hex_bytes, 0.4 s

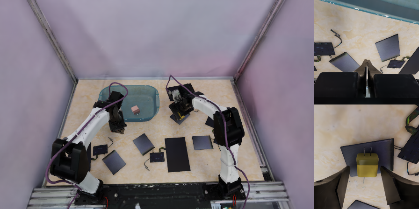R 163 922 563, -23 92 30, 80 0 60, 69. L -169 837 411, 7 97 22, 95 -13 27, 0. Camera 949, 2 82 57, 100 -2 0

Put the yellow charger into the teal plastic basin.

7FE803808800800800329800800800800800800FFF
